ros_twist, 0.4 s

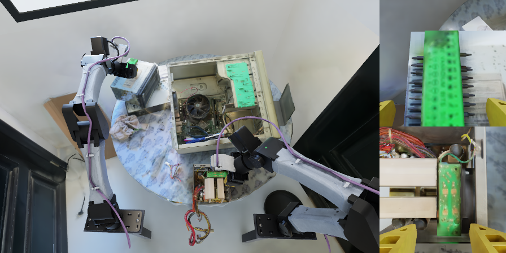R 159 -97 106, -1 42 -91, 100 2 0, 45. L 620 344 168, 66 -20 -72, -28 -96 1, 77. Camera -100 18 861, 52 3 -85, 3 -100 -1

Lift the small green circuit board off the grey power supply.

right_twist: {linear: {x: 0.003, y: -0.002, z: -0.038}, angular: {x: 0.00, y: 0.01, z: -0.01}}
right_gripper: {position: 0.044}
left_twist: {linear: {x: -0.078, y: 0.018, z: 0.084}, angular: {x: 0.00, y: -0.01, z: 0.00}}
left_gripper: {position: 0.078}
